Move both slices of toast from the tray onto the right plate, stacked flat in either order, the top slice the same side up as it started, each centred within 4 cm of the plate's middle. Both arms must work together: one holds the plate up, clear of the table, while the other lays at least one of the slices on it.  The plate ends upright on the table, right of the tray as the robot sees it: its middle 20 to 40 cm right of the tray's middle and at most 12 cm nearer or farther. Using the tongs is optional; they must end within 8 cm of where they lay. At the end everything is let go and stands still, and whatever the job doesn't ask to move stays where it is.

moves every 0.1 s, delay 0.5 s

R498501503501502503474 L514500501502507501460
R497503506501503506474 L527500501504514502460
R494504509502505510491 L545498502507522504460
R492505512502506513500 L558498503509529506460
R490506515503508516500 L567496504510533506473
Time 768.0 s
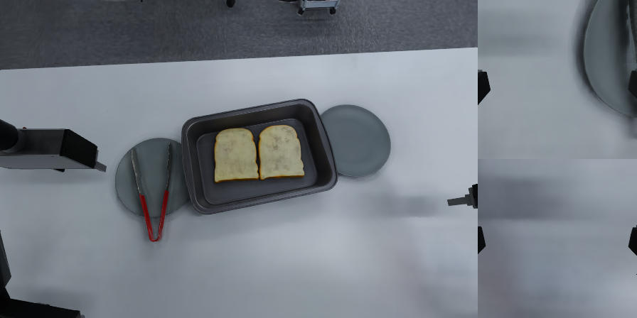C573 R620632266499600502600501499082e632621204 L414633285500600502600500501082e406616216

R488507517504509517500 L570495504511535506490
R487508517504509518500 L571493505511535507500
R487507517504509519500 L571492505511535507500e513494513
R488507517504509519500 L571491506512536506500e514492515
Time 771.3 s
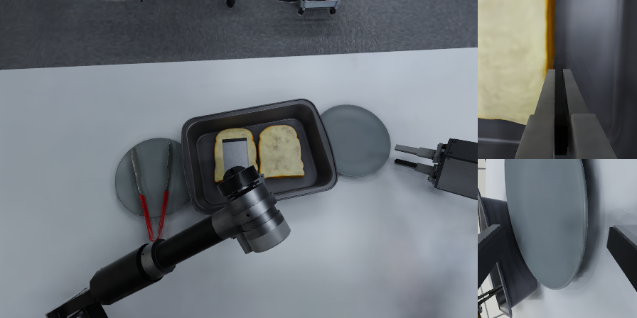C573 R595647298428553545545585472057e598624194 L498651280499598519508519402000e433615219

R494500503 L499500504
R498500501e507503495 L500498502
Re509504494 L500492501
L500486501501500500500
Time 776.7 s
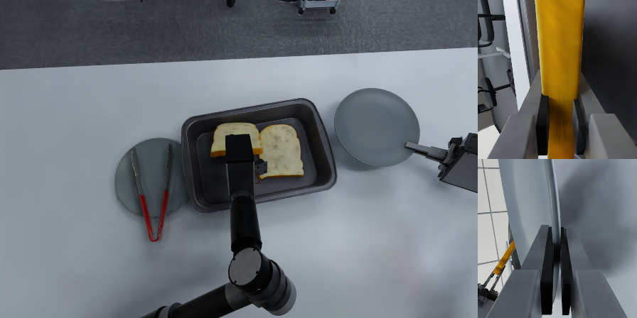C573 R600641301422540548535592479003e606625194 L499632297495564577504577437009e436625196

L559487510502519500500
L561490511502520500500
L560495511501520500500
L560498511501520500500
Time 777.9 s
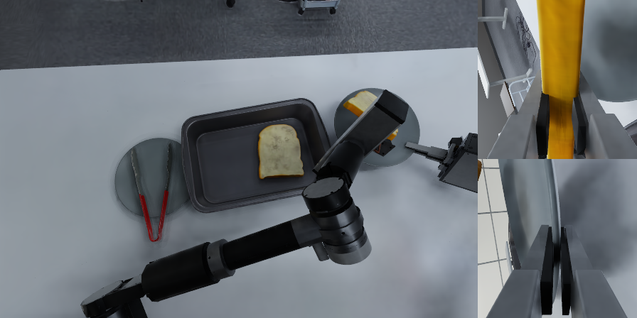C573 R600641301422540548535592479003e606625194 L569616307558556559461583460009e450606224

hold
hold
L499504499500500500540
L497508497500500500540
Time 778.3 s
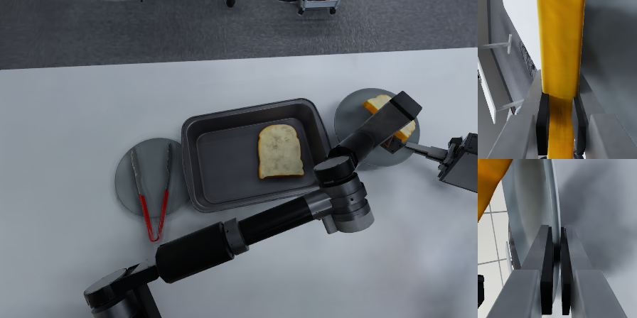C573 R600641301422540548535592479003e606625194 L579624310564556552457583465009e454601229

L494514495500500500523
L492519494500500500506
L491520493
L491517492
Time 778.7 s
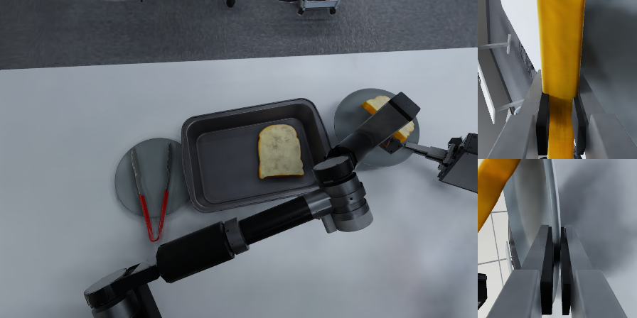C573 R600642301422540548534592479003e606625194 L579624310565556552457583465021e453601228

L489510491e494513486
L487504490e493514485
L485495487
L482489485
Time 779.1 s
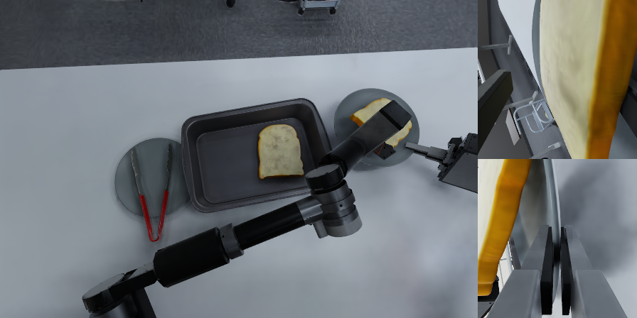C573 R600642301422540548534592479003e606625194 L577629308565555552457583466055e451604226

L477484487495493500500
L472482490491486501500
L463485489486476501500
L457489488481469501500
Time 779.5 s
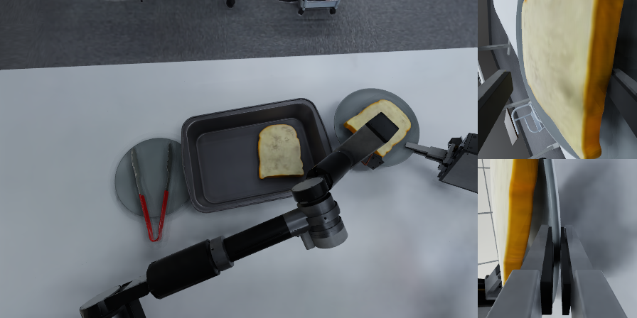C573 R600642301422540548534592479003e606625194 L573631304565555552457584466055e448609221

L456495487479467500500
L456497488480466500500e518490505
L458502488481469501500e504486522
L458503492483472502500
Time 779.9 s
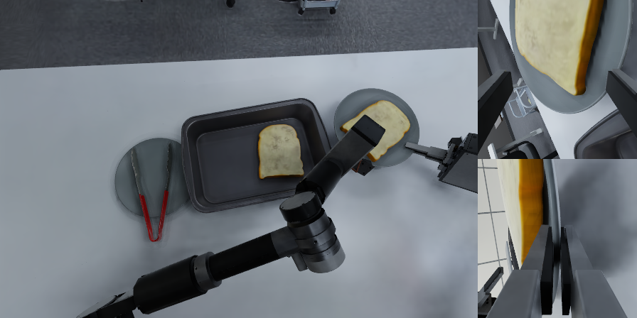C573 R600642301422540548534592479003e606625194 L560626299555562556462578451055e447613217

L469509494489481501500
L480514496495491501500e485502508
L488513496498497500500e481502510
L492507500
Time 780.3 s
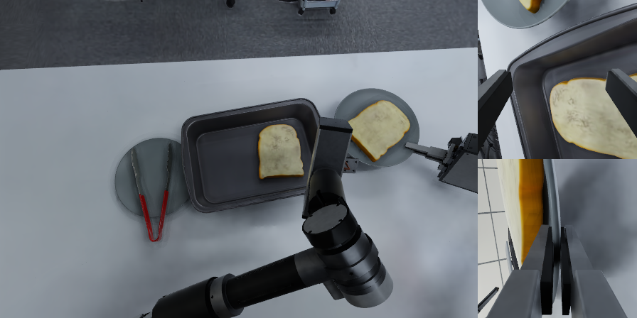C573 R600642301422540548534592479003e606625194 L541625293526580554496557418055e457612212

L497503500
hold
hold
hold
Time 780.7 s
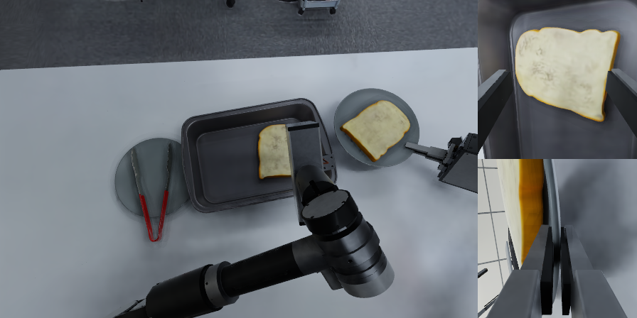C573 R600642301422540548534592479003e606625194 L529629290512588547516545412055e455610216

L501508494495500503460
L501516488489501506460
L503526484485502507469
L503533483483502508481e508484516
L502537486486502507500e501487517
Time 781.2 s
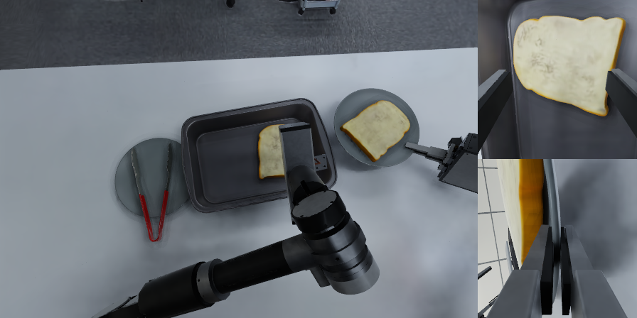C573 R600642301422540548534592479003e606625194 L528631291512588547516545412055e452610217

L500536492490502506500
L499530494494501504500
L499522498
L500511506e494495509
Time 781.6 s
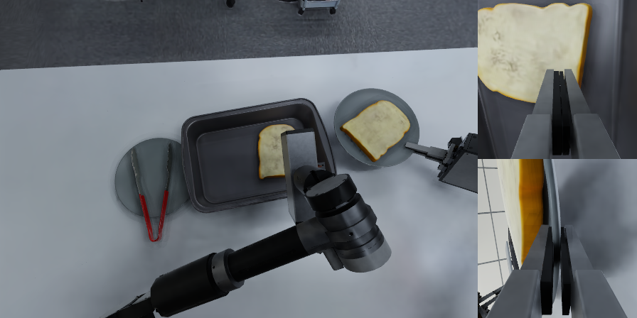C573 R600642301422540548534592479003e606625194 L528640285505595530511530405000e456608219

L499504513e494490516
L497499518
L498500517
L499501512
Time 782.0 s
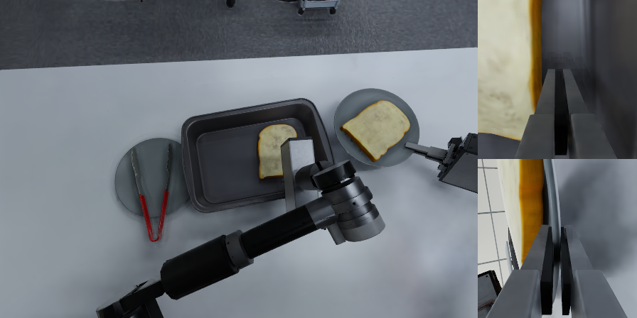C573 R600642301422540548534592479003e606625194 L528654282498598518507518402000e457604223

L499502507
L499500504e496494508
L500498502e496494508
L499492503
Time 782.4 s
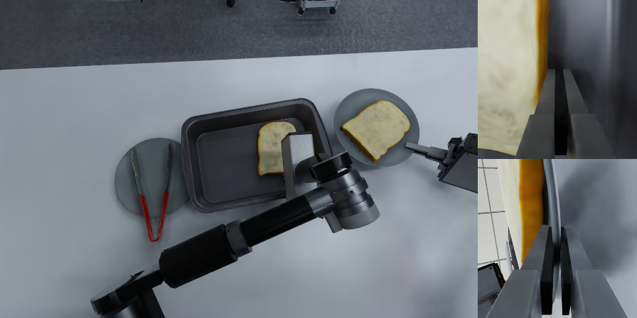C573 R600642301422540548534592479003e606625194 L528656286498598518507518402000e456602227

L499487502502500500500
L500480504505500500500
L500476505506500501500
L500472508510500501500
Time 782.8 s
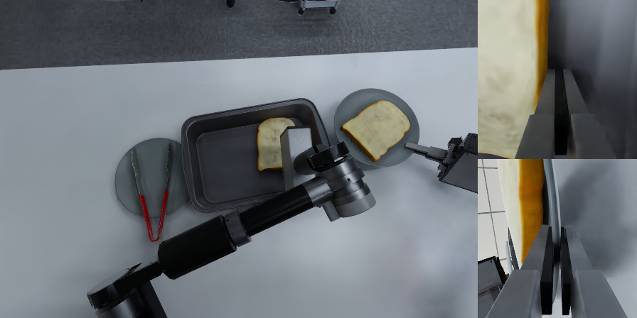C573 R600642301422540548534592479003e606625194 L528656288498599517507517402000e455600229

L500470511513500500500
L500472515513500501500
L499473518512500501500
L499476520511501501500
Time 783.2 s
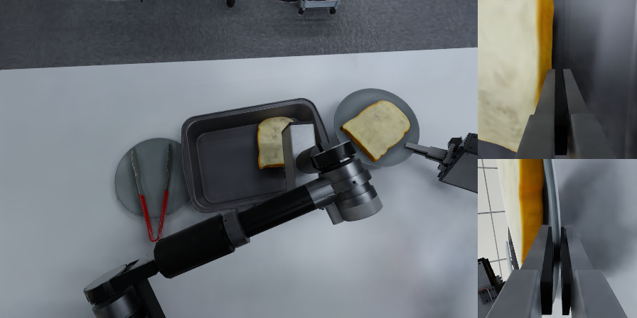C573 R600642301422540548534592479003e606625194 L528650290498598521507521403000e454599230

L498481521510501501500
L499490512505500500500e501500499
L499497503e503503496
hold
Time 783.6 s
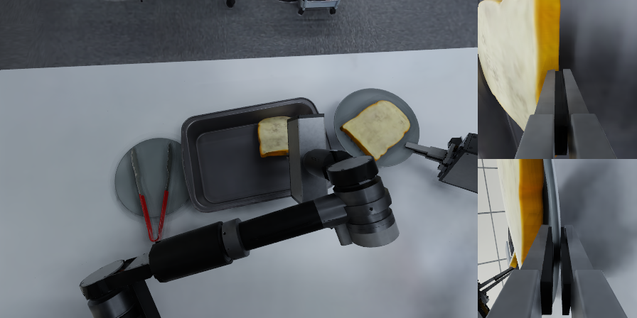C573 R600642301422540548534592479003e606625194 L528638295497592538507538408000e453598232

hold
hold
L500500500501500500540
L500500499502500500540
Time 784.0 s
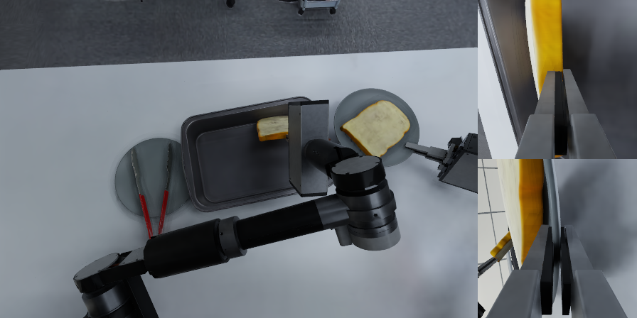C573 R600642301422540548534592479003e606625194 L527631302496587549506549413000e452596234

L500501501508500501525
L500501504513500501506
L499503504517500502500e495522480
L499503504520500502500e499530467
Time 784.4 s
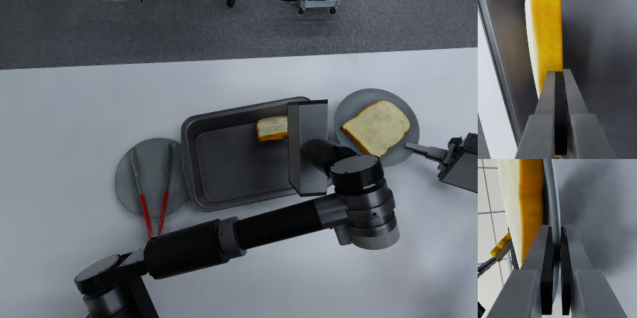C573 R600642301422540548534592479003e606625194 L527631302496587549506549413010e452597234

L501505500518501501500
L500505501518501501500
L499499500515500501500e501522467
L500496496511500501500e503516472
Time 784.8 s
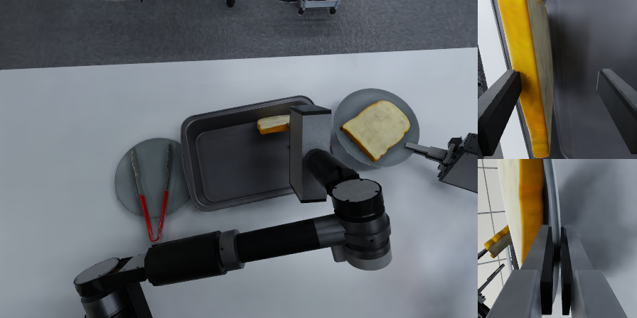C573 R600642301422540548534592479003e606625194 L527630304495579561506561421044e451600231

L501497496507500500500
L501500495503500500500
L500505498499500500500e508506482
L500510501495500499500e512506480
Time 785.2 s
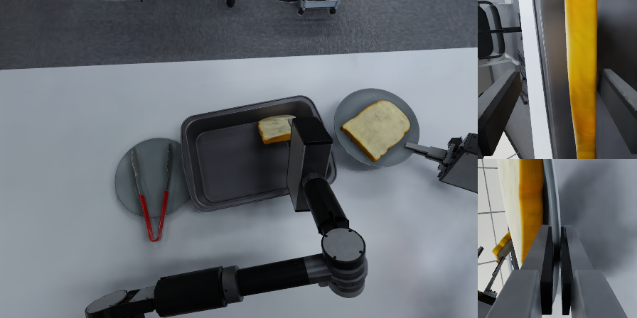C573 R600642301422540548534592479003e606625194 L527630306494559581504581441044e450610219

L500518498491499498500
L500519497489500499500
L501514497492500500500
L501507498495500499500
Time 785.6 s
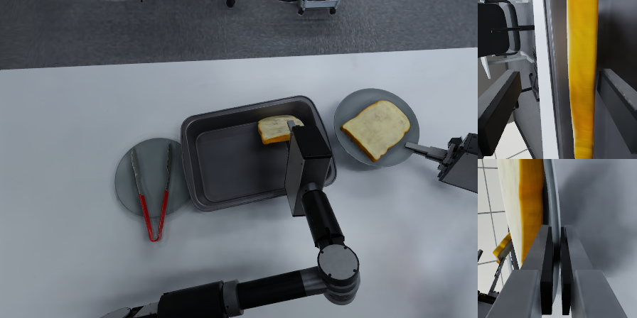C573 R600642301422540548534592479003e606625194 L527630305494552585503585448044e451614212

L501503498
hold
hold
hold
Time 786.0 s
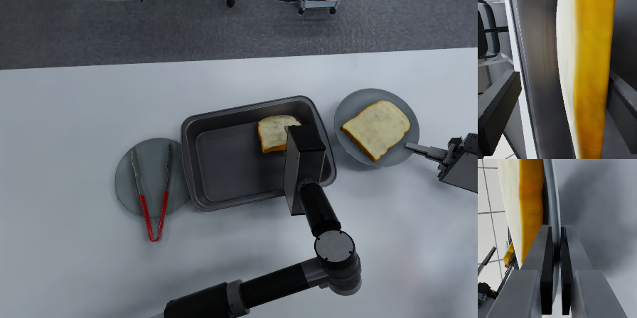C573 R600642301422540548534592479003e606625194 L527637304494563578504578437044e454615208

L500499500501500500463
L500499500501500500463
L500499500500500500487
hold
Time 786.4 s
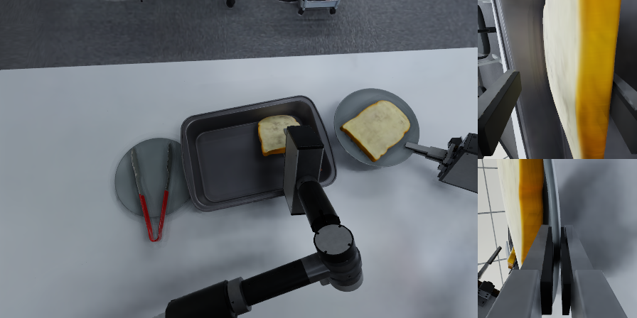C573 R600642301422540548534592479003e606625194 L527639304494566575504575434044e455615208

L501488499502500500500
L502477498503501500500
L512463499504506500500
L520453499505510500500
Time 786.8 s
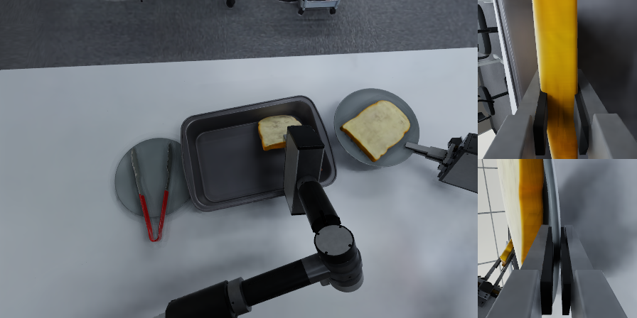C573 R600642301422540548534592479003e606625194 L527639304495565575504576435010e455615207

L534454501505518499500
L545459503504524499500
L551468504503527499500
L555476505503529499500
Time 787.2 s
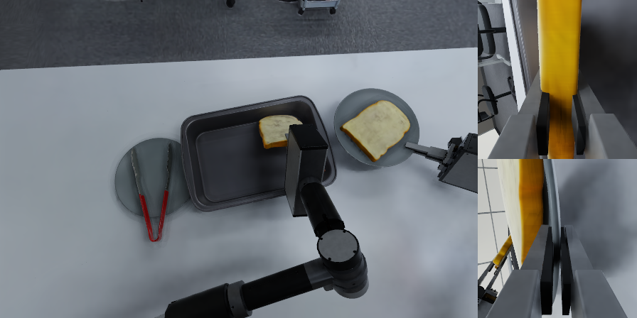C573 R600642301422540548534592479003e606625194 L528633303496564577503577436009e455614208

L556488507503530499500
L556496508502531499500
L548509508501527500500
L541517508501523500500
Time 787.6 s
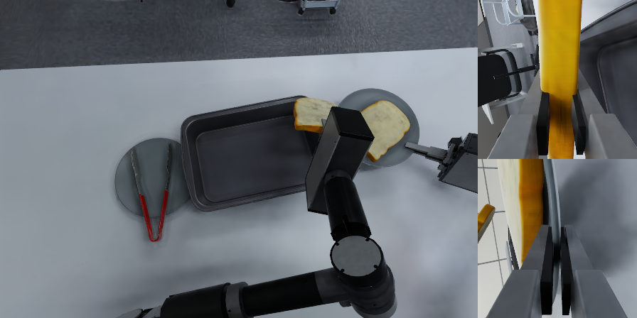C573 R600642301422540548534592479003e606625194 L545615303520559578486581443009e456611214

L524521505500514501500
L509518504500505501500
L503510501e503503495
L501503501e503504494
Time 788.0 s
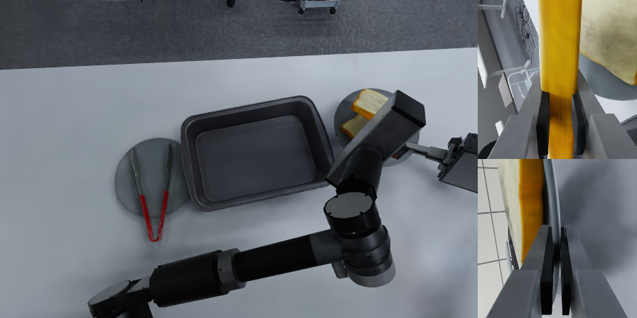C573 R600642301422540548534592479003e606625194 L570611305555556562464583457009e453604225

hold
hold
hold
hold
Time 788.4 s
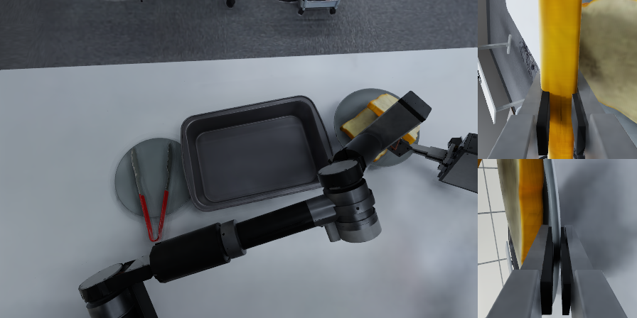C573 R600642301422540548534592479003e606625194 L578619307564556552456583465009e452600230

L498504498500500500540
L497508497500500500540
L494515496500500500523
L492520494500500500507
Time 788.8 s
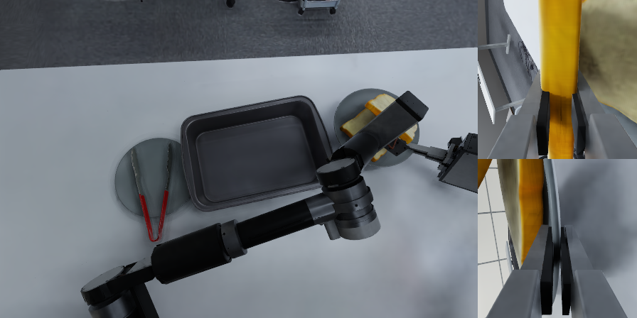C573 R600642301422540548534592479003e606625194 L578619307564557552456582465009e453601230

L490519493e493516484
L490516492e495516483
L489510491
L487505490
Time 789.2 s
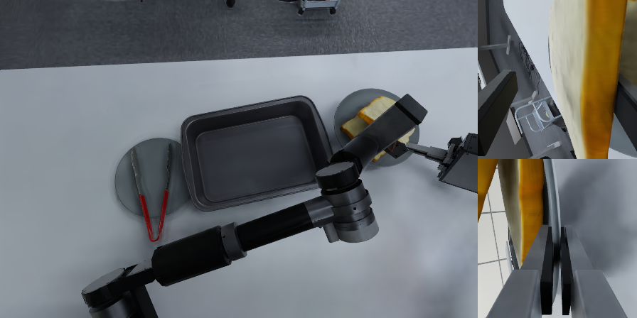C573 R600642301422540548534592479003e606625194 L578621306564556552456583465051e452602228

L484495488
L482489486
R500504500499500499498 L480481484e489512487
R499508500498500497498 L478475482e491512487
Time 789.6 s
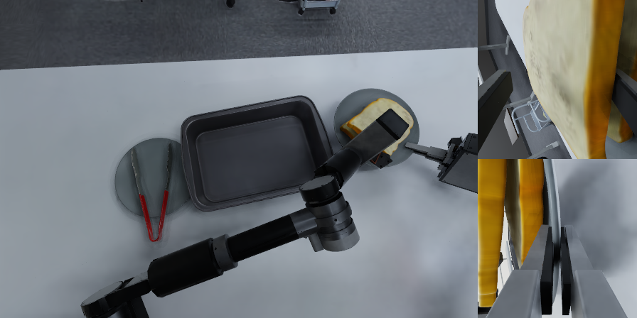C573 R600642301422540548534592479003e606625194 L574628303565556552456583465055e449607223

R499511500497500496498 L471479476
R499513500496500495498 L464485472
R499514500496500495498 L469494475
R499514500497500495498 L476498481e488515477
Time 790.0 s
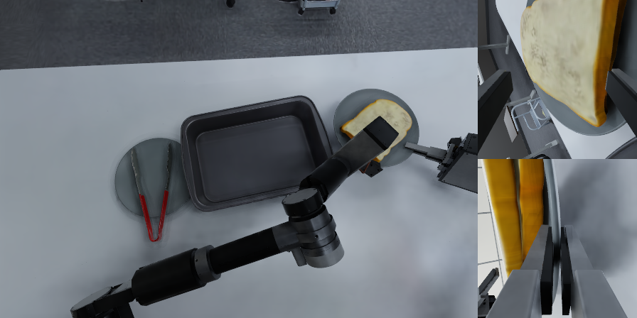C573 R600642301422541548535591479003e606625194 L567624298564556552456583465055e443612220

R500511500498500496498 L487500490e499511479
R500508500498500497498 L496501496
R500504500
hold
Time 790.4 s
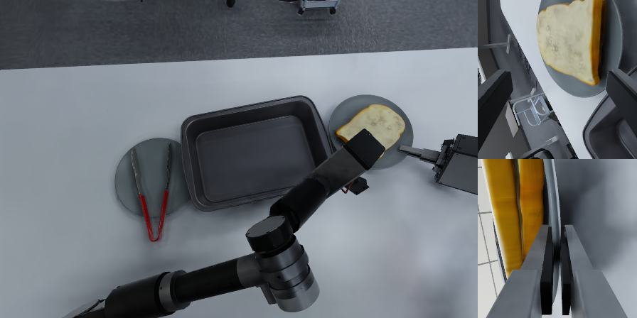C573 R599647301425547546540588475003e606625194 L555616288565556552456583465055e436617214

hold
hold
R500500500500500500540
R499500500500500500540
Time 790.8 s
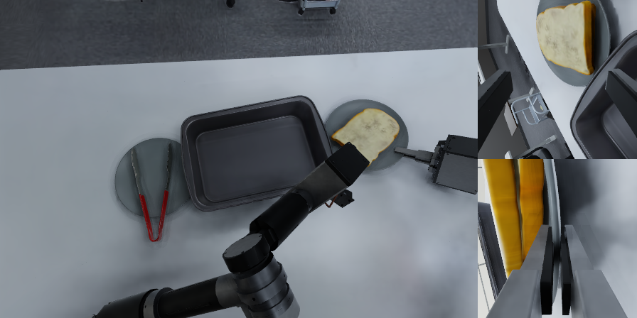C573 R599651301427552545544585472003e607625194 L550617284564556552456583465055e434621208

R499500500500500499533
R499500500500500500514
hold
hold
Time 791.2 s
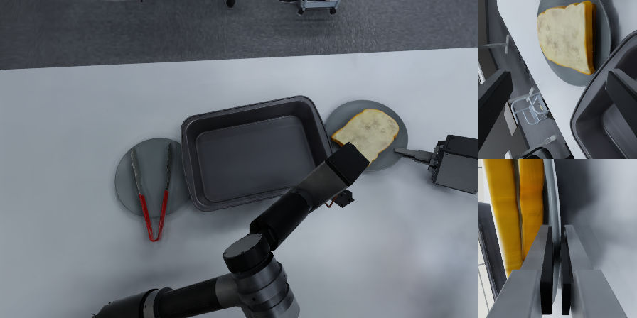C573 R599651301427553545545585472013e607625194 L550617284564556552456583465055e434621208

R510497495
R519495489
R527486484
R529478482
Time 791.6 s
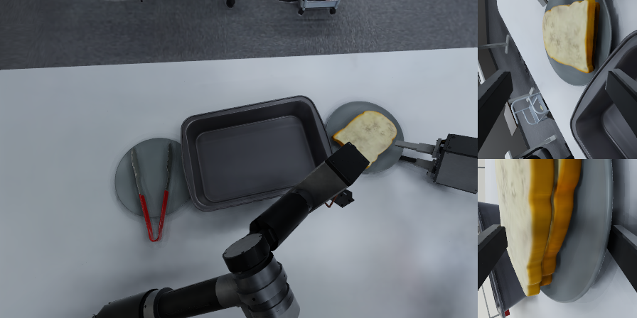C573 R599650302428552545545585473056e607625194 L550617284564556552456583465055e434621208

R524474486
R518474491
R509485496
R503496499
